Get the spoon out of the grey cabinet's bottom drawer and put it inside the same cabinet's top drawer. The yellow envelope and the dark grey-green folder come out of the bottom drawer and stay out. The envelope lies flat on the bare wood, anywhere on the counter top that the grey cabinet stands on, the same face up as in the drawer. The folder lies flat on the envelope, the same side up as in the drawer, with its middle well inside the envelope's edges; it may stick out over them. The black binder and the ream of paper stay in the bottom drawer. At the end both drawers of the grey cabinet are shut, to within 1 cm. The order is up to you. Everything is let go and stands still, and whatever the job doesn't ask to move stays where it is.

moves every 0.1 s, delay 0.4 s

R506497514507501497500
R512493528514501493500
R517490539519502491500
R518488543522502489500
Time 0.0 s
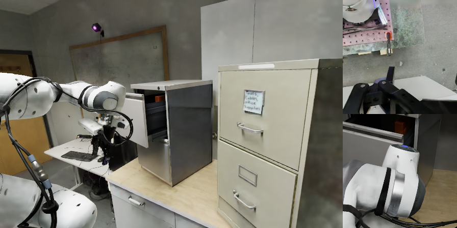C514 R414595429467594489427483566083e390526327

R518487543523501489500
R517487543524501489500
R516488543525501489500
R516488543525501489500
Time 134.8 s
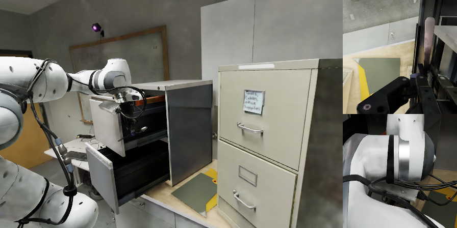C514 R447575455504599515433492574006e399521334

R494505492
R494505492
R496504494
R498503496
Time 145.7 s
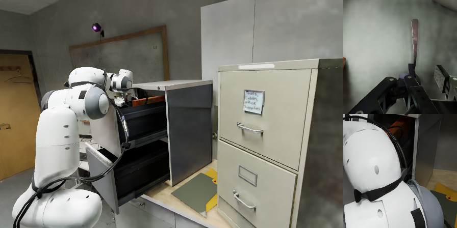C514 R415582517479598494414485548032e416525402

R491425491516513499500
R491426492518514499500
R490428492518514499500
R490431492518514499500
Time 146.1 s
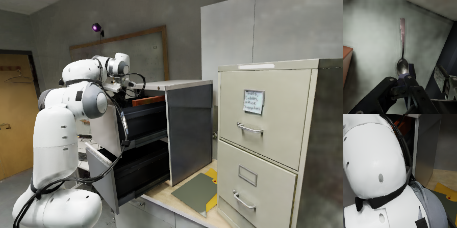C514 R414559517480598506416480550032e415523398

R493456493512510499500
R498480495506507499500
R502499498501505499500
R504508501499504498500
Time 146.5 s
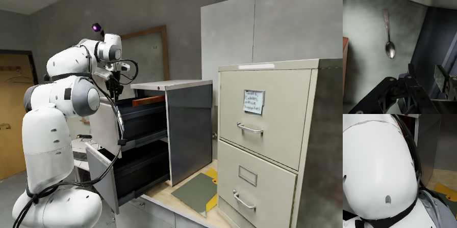C514 R411535515482594528422469555032e414519388

R504509502499503498500
R504507501499503498500
R503504500499503498500
R502501499
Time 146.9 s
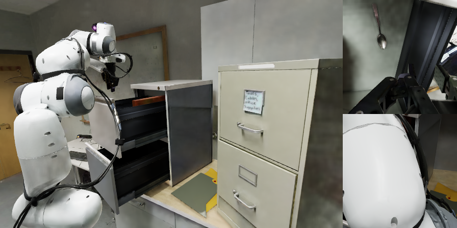C514 R409525513483591537425464555032e412517383

hold
hold
hold
hold
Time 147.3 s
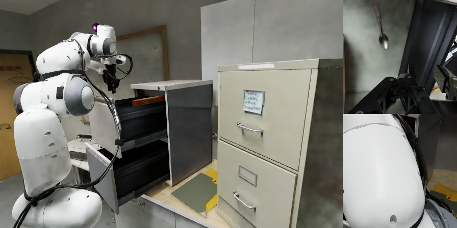C514 R410527514484592536426465557032e412517383

hold
hold
hold
hold
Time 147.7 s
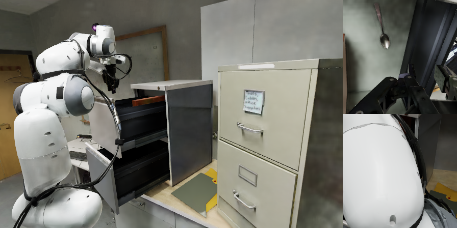C514 R410527514486592536426466558032e412517383

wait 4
R510501489500500500468
R520501478499501500468
R529502468499502500472
R524502470499501500481
R525504466499500500491
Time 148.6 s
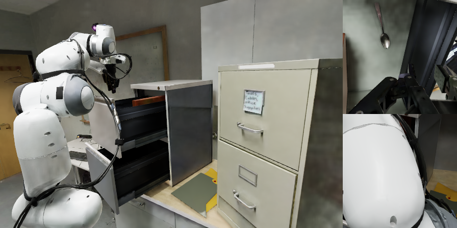C514 R411526514486592536426466558030e412517382

R525505463499500500500
R528507460
R522506467
R522506466499500501500
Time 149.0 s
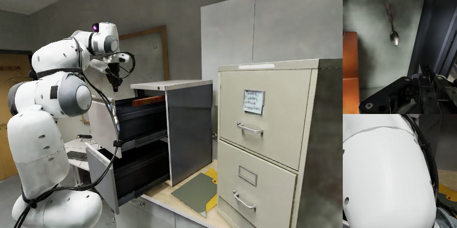C514 R418526508488592537429466561000e413516377

R522506465
R526506462499500501500
R520506468
R521505467499499501500
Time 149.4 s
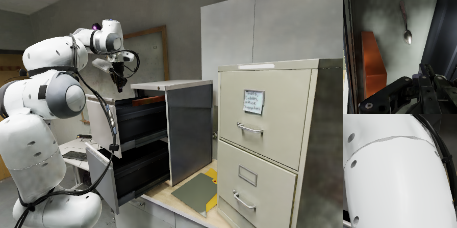C514 R427526499490592537430467563000e413515369

R522506466498499500500
R526506463498500500500
R520505470
R522505469
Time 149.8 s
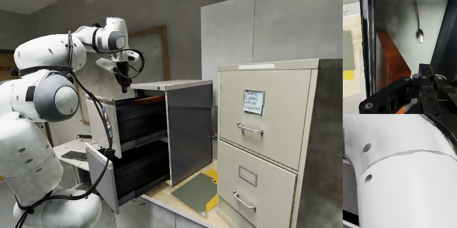C514 R436526490491593537432467565000e412515362

R524505467499500499500
R528505463
R522505469
R518506465498500498500
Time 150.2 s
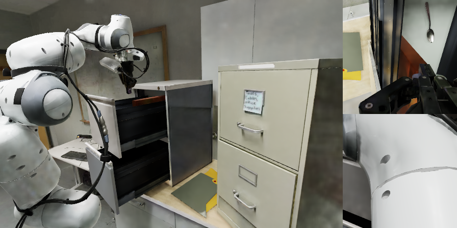C514 R444527482491593536433467567000e412515356

R516509462497500498500
R516510457496500497500
R512509465497500498500
R501512464496499496500
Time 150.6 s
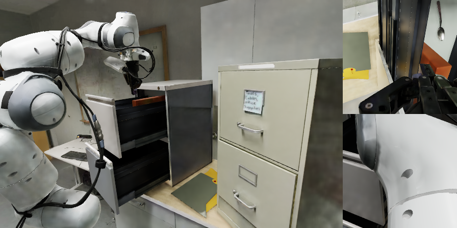C514 R452527473492593536435468568000e412516351

R491516461495499495500
R485520457494499494500
R485516465495499495500
R479517467495499495500
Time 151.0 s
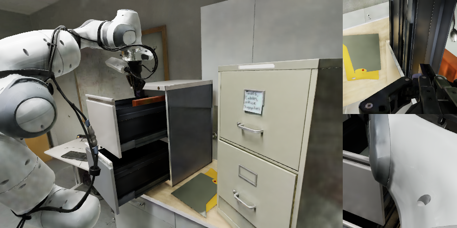C514 R457529463495594534436471571000e410517345

R474519468494500494500
R469522466493500493500
R474518473495501494500
R473519473495501494500
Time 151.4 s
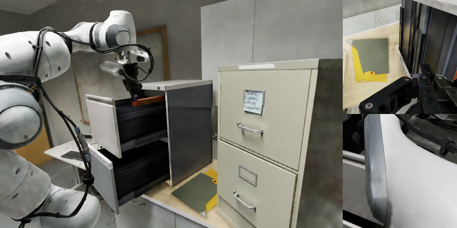C514 R455533453498596530434477571000e407519337

R472521471495501493500
R469524469494501493500
R475520475495501494500
R473522481496502494500
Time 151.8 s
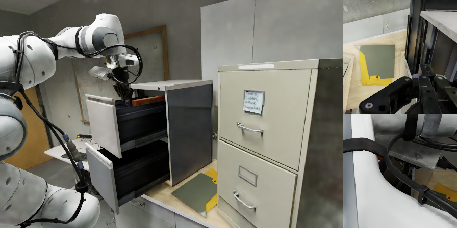C514 R447538445503597525432484572000e403522329

R470525486496502493500
R466529489496502492500
R473524492497501493500
R475524501499501493500
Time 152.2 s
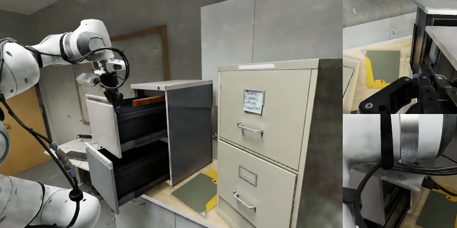C514 R439543438508598521432490572000e400527322

R475525510501501494500
R471529517502501494500
R476524515502501495500
R475524519503500496500
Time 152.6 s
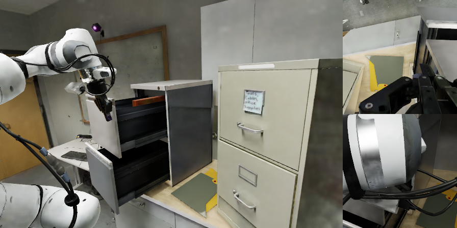C514 R429550435513598517432497573000e396530317

R474523523504500497500
R471526527504500497500
R475521522503500498500
R473523524503500498500
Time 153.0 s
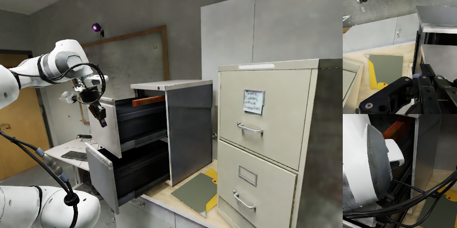C514 R422557439519597517432500573000e395532315

R471524527503501499500
R468527531503501499500
R473523526
R474525527502500500500
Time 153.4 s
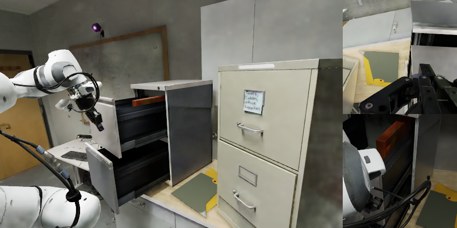C514 R416563444523595520432501573000e394532315

R475527530502500500500
R473531533502500500500
R477526527
R484528528501500501500
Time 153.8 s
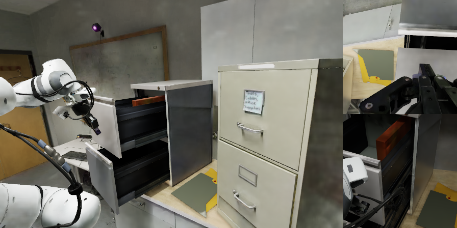C514 R409570451527593523432501574000e393530318

R490526528
R494526527
R497524525500501500500
R498518520
